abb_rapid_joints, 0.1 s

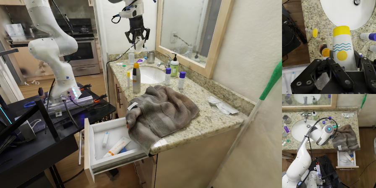R joints -89 -18 33 -126 24 113 55, 360 338 288, -7 21 -98, 54 83 14, 47. Camera 936 -251 461, -59 62 -52, 72 69 0
MoveAbsJ [-88.5,-18.1,32.8,-126.2,23.6,112.8,55.5], vmax, fine, tool0;
g_MoveTo 47.1;

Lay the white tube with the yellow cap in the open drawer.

MoveAbsJ [-90.8,-20.2,29.3,-128.1,25.1,107.7,59.6], vmax, fine, tool0;
g_MoveTo 7.3;
